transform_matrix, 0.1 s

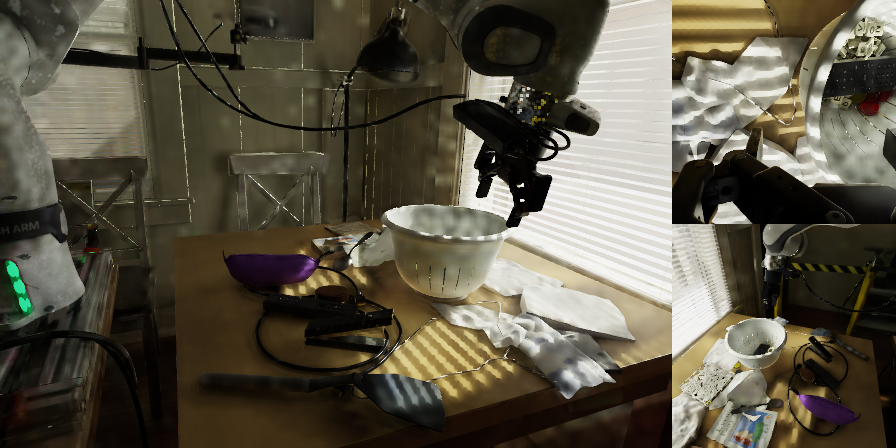R 713 -143 211, 3 33 -94, 8 94 33, 84. Camera 183 -690 387, 38 88 -27, 92 -39 1
matrix: -0.997 0.077 0.032 0.713 0.083 0.940 0.330 -0.143 -0.004 0.331 -0.943 0.211; gripper: 0.084

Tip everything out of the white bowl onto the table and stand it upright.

matrix: -0.997 0.080 0.023 0.711 0.083 0.941 0.327 -0.127 0.004 0.328 -0.945 0.163; gripper: 0.070
